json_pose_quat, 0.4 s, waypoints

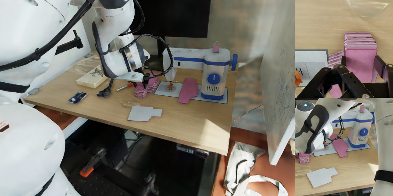R 646 233 58, 27 6 -96, -22 97 0, 53. Camera -14 -303 610, 64 48 -60, 53 -84 -11
{"arm": {"position": [0.646, 0.233, 0.058], "rotation": [0.137, -0.112, 0.984, 0.015], "gripper": 0.053}}

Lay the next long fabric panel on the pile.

{"arm": {"position": [0.641, 0.233, 0.059], "rotation": [0.139, -0.106, 0.984, 0.015], "gripper": 0.035}}
